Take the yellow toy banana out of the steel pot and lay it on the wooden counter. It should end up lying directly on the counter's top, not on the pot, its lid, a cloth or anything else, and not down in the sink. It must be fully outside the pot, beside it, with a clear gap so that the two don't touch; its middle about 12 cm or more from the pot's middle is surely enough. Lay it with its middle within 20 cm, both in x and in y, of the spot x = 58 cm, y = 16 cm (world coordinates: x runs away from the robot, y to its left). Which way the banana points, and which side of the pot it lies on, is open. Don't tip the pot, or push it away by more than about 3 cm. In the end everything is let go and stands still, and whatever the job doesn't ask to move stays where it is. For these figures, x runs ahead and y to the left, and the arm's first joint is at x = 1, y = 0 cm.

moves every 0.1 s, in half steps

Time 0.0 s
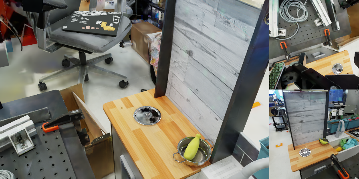C538 R468532337472594516483478596084e373451296

R518522512500496494500
R536544521500490490500
R534540521500490490500
R540552525500488488500
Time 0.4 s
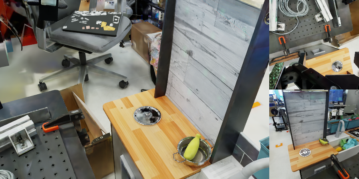C538 R472536339475595516480479596084e375450296

R548558527500486486500
R557566533500484482500
R540552525498488488500
R542554525498488488500
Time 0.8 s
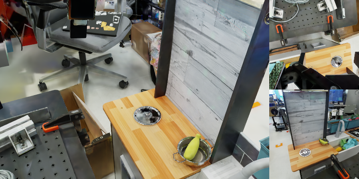C538 R478545344481597515473480594084e381448298

R548558525498486484500
R556566529500484482500
R540552521498486486500
R542554521498486486500
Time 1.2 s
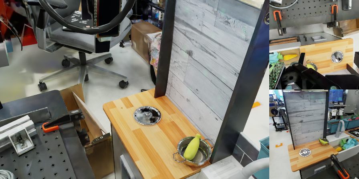C538 R485553348487598514466483593084e388447301

R548558525498484484500
R556566529498482482500
R540554521498486488500
R542558521498486488500
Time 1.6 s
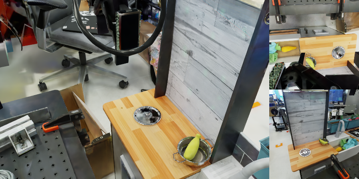C538 R492562352493599513460485590084e395446304

R548560523498486484500
R554568527498484482500
R540554521498486486500
R540558521498486486500
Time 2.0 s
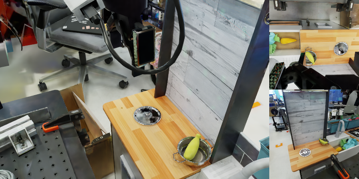C538 R498570355500599512454489588084e403446309

R546562523498484484500
R554570529498482482500
R540556521498486488500
R542562523498486488500
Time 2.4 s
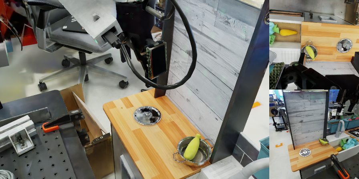C538 R504579358506599512447493585084e412447314

R548562527500486484500
R559570533500484482500
R546554527500488488500
R546560529500488488500
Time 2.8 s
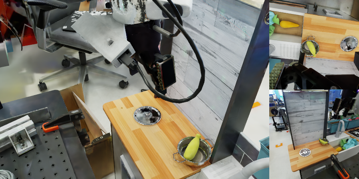C538 R509589361513598512442498581084e422449319

R553564531502486486500
R559572535502484482500
R546558527502488488500
R548564527500488488500
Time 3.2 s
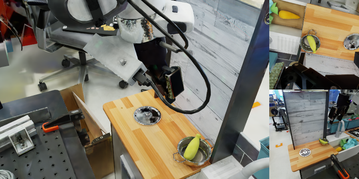C538 R515598365519597513437502577084e431454325

R552568527500486484500
R558576529502486482500
R546562521502490486500
R548566519502490488500
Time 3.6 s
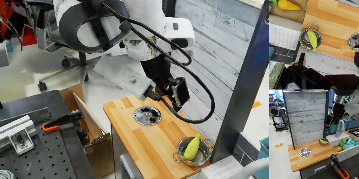C538 R520607368525596514432507573084e441460330

R554570521500488484500
R558576525500486482500
R546562521500488486500
R546570521500490490500
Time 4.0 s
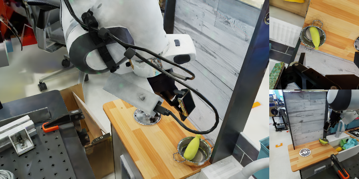C538 R525617371531594515430512570084e450469334

R550572523502492492500
R552574523502492492500
R546562519502494494500
R542558517502496496500
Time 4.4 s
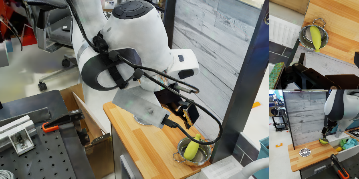C538 R529627373532593516429513569084e457477337

R538550517
R536544515
R532538513
R530532511
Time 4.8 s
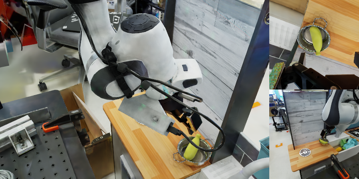C538 R532633375532593516429513569084e461483339

R524520510
R522516508
R520514508
R520516506
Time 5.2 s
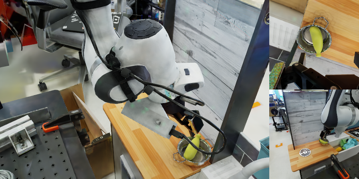C538 R533636375532593516429513569084e463486340

R520518506
R520518506
R518512506
R516508504
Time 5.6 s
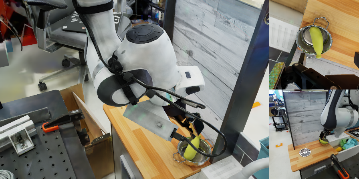C538 R534638376532593516429513569084e464489340

R514502504
R512500502
R512498502
R512498502
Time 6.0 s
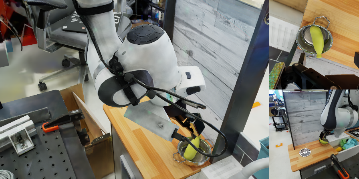C538 R535638376533593516428513569084e464489340

R510500502
R506502502
hold
hold
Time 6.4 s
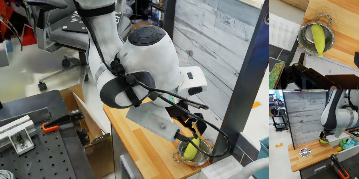C538 R536639376533593517428513568084e465490339

hold
hold
hold
hold
R514514496502496498461
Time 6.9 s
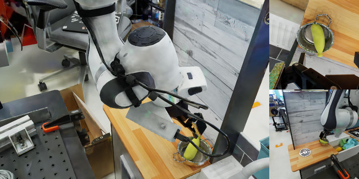C538 R536639376533593517428513568083e466490339

R526530492504492494461
R536546489506490492463
R540558487506490492473
R538566493506492492483
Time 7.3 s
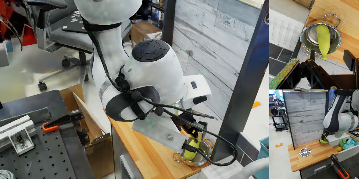C538 R540644374535591521425515564049e470496335

R536566503508492494492
R530568511506494496500
R526568516504496496500
R522560516
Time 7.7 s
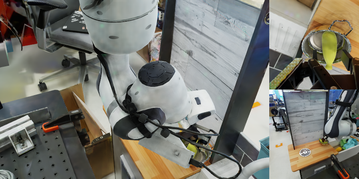C538 R544653374536590524423514563045e475506331

R518554518
R512542514
R506532510
R502520506
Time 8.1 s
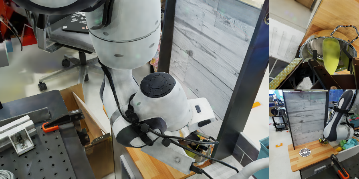C538 R545659375537590525423514563045e476513332

R502510506
R500504506
R500502506
R500502504
R498502504
